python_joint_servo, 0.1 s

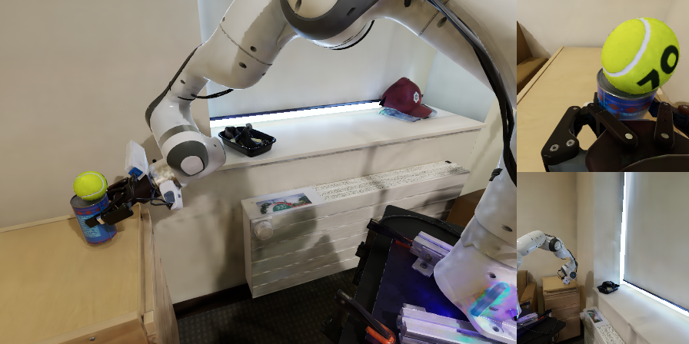R joints 0 60 12 -85 111 137 28, 769 248 78, 55 77 -33, 81 -59 0, 74. Camera 160 458 484, 47 -73 -50, -84 -54 0
arm.servo_j([-0.005, 1.055, 0.201, -1.476, 1.939, 2.389, 0.494])
arm.gripper.move(0.074)

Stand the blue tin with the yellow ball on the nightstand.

arm.servo_j([0.013, 1.090, 0.198, -1.426, 1.932, 2.413, 0.522])
arm.gripper.move(0.034)
